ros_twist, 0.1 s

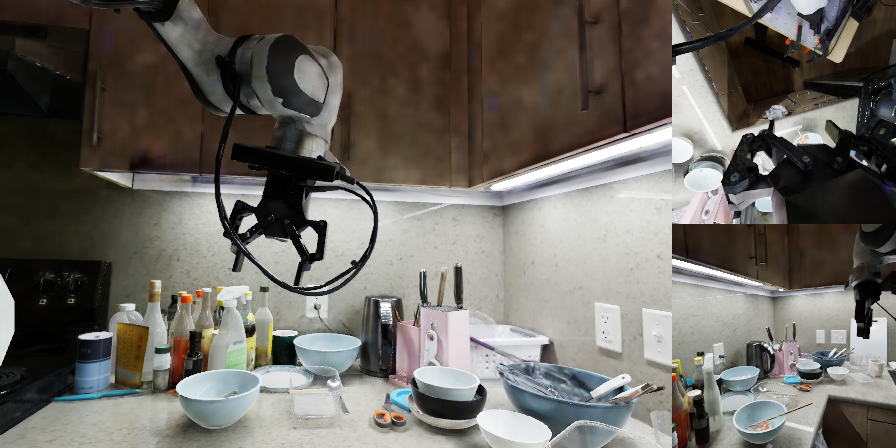R 407 -14 336, -8 19 -98, -29 94 21, 88. Camera -42 -297 379, 93 36 8, 36 -93 2

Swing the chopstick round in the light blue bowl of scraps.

twist: {linear: {x: 0.149, y: 0.163, z: -0.167}, angular: {x: -0.03, y: -0.43, z: 0.62}}
gripper: {position: 0.088}
